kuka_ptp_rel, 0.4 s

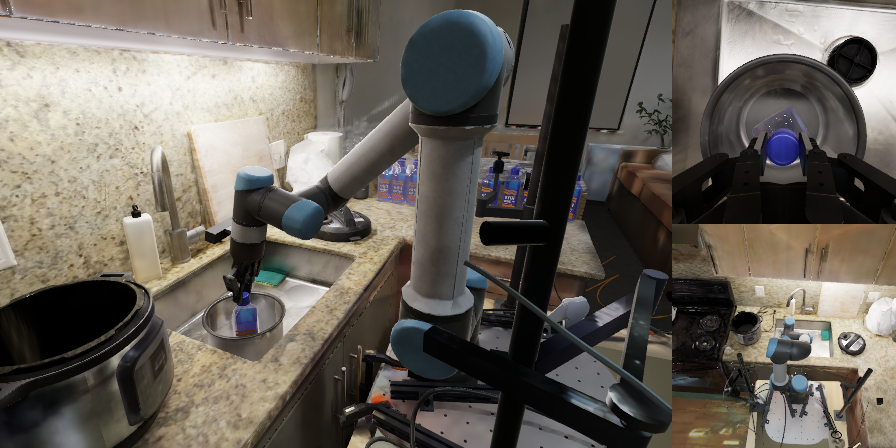R joints -190 -89 131 -144 -88 -9, 466 66 195, 21 0 -98, 0 -100 0, 27. Camera -6 681 661, 33 -87 -37, -93 -36 0

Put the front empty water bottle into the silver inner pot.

GRIP(6.4)
